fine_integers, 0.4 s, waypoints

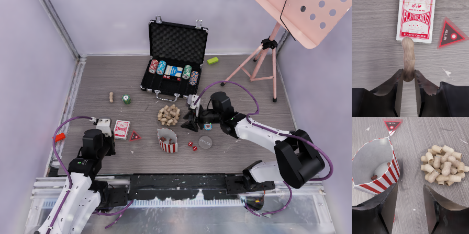R 260 -56 136, 27 89 -37, 95 -30 -1, 38. L 217 265 83, 74 -11 -66, -14 -99 0, 18. Camera -154 18 955, 47 -4 -88, -10 -99 0
25994,-5607,13624,-17475,-12723,-11661,3803,21662,26469,8284,28031,-1978,12679,1776

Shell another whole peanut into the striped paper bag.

21761,-3827,16644,-14457,-11951,-12550,3792,21719,21086,11927,24985,-6729,12998,1460
